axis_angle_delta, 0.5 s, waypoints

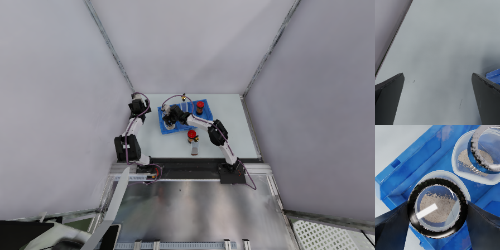R 365 181 121, 40 69 -60, 87 -50 1, 69. L 427 396 193, 83 31 -46, 35 -94 -1, 87. Camera -196 20 977, 52 1 -86, 1 -100 0

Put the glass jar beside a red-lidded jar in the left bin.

right position: 0.2 -0.2 -1.5; rotation: -0.45 0.78 0.43 1.1; gripper: 8.1
left position: 0.0 0.0 0.0; gripper: 8.8
